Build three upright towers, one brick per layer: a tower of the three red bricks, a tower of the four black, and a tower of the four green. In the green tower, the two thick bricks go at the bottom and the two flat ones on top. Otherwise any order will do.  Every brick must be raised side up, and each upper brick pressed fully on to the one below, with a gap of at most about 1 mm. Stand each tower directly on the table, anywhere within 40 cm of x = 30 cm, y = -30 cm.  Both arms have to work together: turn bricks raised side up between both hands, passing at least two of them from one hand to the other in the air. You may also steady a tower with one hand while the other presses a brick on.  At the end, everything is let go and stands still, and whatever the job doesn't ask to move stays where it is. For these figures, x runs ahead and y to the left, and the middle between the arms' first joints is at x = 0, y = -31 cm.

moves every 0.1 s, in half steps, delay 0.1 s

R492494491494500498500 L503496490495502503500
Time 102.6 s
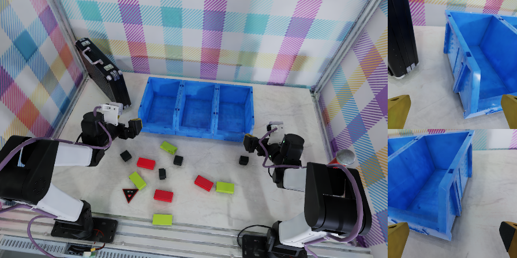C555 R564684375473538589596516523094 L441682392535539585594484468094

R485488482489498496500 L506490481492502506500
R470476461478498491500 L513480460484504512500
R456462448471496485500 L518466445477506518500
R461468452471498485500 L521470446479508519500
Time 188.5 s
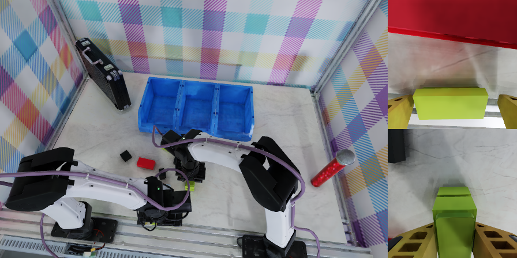C555 R500700335501600499599499490031 L477706301499600500600501497088

R508524494495498494500
R506524494
R508524494
R508524494
R508524494
R508524494
R508522494
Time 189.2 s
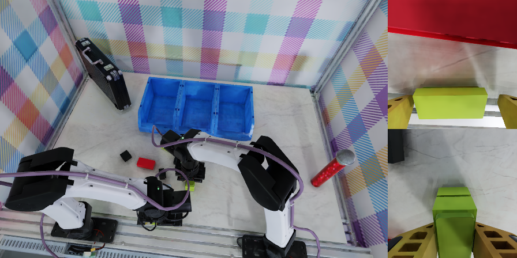C555 R500700335502600498599498490031 L477706301499600500600501497088

R508516494
R508516494
R508516494
R508516494
R508516494
R506516494
R506516494
R506516494
R508516494
R508516494
R506510495498500499514 L498498499
R505504497500500500506 L496498501
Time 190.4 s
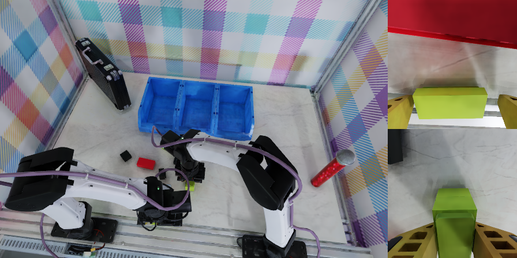C555 R500701335502600498599497490033 L477706301499600500600501497088

R503494499501498503519 L494498500499500502500
R497474501506498508514 L489498501
R494462505508498509510 L491500501
R491452508507498511500 L491500501
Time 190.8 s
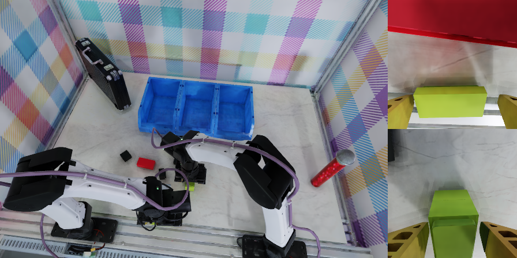C555 R501702334504600497599496490053 L477706301500600500600500497088

R491428510507500511500 L493500502
R488406511509500511500 L493500502
R487390508507498517500 L493500502
R492386506506498521500 L494500500
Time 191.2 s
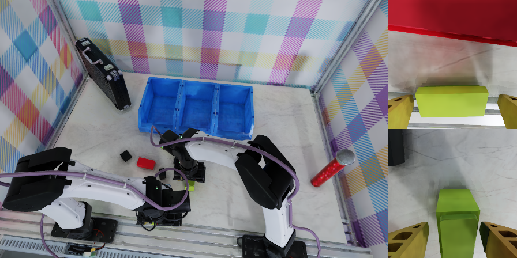C555 R499699336502600498599498490053 L477706301500600500600500497088

R499396502500498532500 L496500501
R500408500494498544500
R495416503493498556519
R492424499491494562519
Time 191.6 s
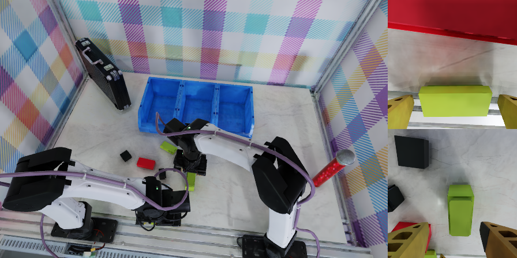C555 R499689338491600499599509488058 L476706301499600500600501497088

R479430500493492567510 L501500498498500499479
R472430504494490572500 L500500500498500499479
R467426506497490575500 L501500498498500499478
R464420507499490575500 L501500498498500499489
